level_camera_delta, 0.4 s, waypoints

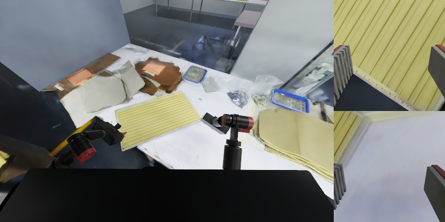R 283 642 347, 15 90 41, 79 14 -60, 54. L -296 643 308, 19 83 52, 80 18 -58, 53. Base. Camera 786, 0 81 59, 100 0 0

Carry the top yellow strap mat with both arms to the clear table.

R448537538480526513492 L545536490474525517494
